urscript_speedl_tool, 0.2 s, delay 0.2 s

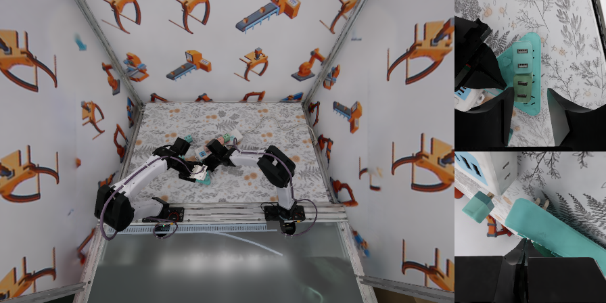R -139 891 394, -64 76 14, 53 56 -64, 0. L -157 847 334, 54 84 -6, -33 15 -93, 44. Camera 943, 1 87 48, 100 -1 0

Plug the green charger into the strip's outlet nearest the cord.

speedl(in_tool([0.000, 0.000, 0.000, 0.00, 0.00, 0.00]), a=5) # right
rq_move(255) # right
speedl(in_tool([-0.023, -0.001, 0.037, -0.02, 0.00, -0.01]), a=5) # left
rq_move(138) # left
